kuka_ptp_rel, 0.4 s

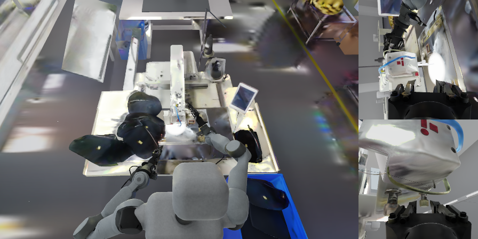R joints 10 68 -104 47 12 -4 66, 769 -74 249, 79 52 32, -37 0 93, 31. L joints 76 -40 -11 -135 58 19 32, 431 124 217, 82 -39 -42, -38 18 -91, 44. Camera -83 27 1441, 52 -2 -86, -2 -100 1

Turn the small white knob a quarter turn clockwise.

R: PTP_REL {A1 0.07, A2 0.02, A3 -0.02, A4 0.02, A5 0.01, A6 0.01, A7 0.20}
R: GRIP(11.5)
L: GRIP(44.8)
